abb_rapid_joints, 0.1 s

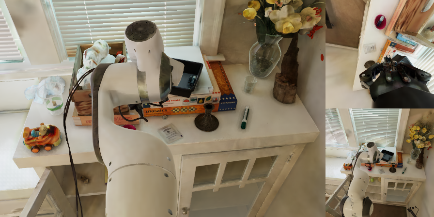R joints 6 19 -26 -73 1 114 66, 719 -216 565, 34 -22 -91, 93 17 31, 14. Camera 84 -11 1170, 67 -23 -71, -33 -94 0
MoveAbsJ [5.9,18.8,-25.6,-72.7,0.8,113.9,66.4], vmax, fine, tool0;
g_MoveTo 13.5;

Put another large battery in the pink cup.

MoveAbsJ [7.7,15.3,-25.1,-79.1,6.0,114.4,78.9], vmax, fine, tool0;
g_MoveTo 0.0;
